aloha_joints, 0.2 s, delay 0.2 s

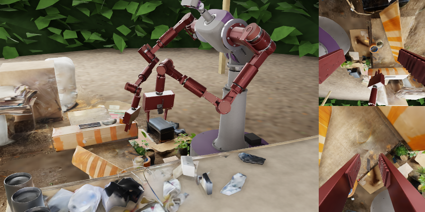R joints 3 78 14 -59 32 72 94, 544 -222 183, 24 -20 -95, -64 -77 0, 30. L joints 6 90 -58 -88 -34 110 -133, 479 196 413, 1 -25 -97, 100 1 1, 91. Camera 997 1680 1058, -32 -88 -34, -94 34 0
[0.097, 1.563, -1.017, -1.539, -0.602, 1.926, -2.321, 0.99, 0.045, 1.362, 0.244, -1.026, 0.561, 1.256, 1.638, 0.32]

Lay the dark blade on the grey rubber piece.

[0.097, 1.563, -1.017, -1.539, -0.602, 1.926, -2.321, 1.00, -0.034, 1.509, 0.282, -0.774, 0.535, 1.115, 1.592, 0.31]
